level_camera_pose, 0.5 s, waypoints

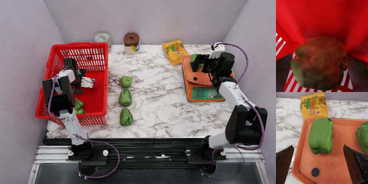R 353 750 610, -17 34 93, 99 7 15, 101. L -425 923 591, -18 91 37, -9 36 -93, 104. Camera 959, 0 87 49, 100 0 0
R588687402483534593599507515101 L394731398482591537491536407104

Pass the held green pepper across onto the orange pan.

R588688402483534592599508515102 L394731397483592536491535407104
